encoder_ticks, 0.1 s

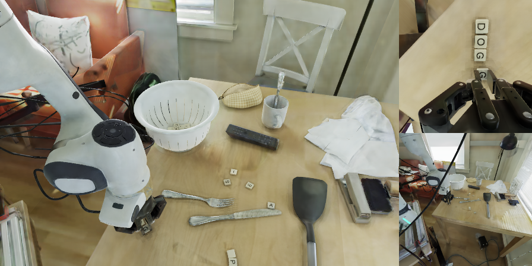R joints 35 15 -26 -158 40 170 60, 363 3 22, -1 0 -100, 100 3 -1, 17. Camera 318 -369 680, 36 63 -69, 85 -53 -3
2447,2221,1757,246,2503,3977,2732,17

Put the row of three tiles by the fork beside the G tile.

2432,2228,1777,245,2525,3986,2735,0
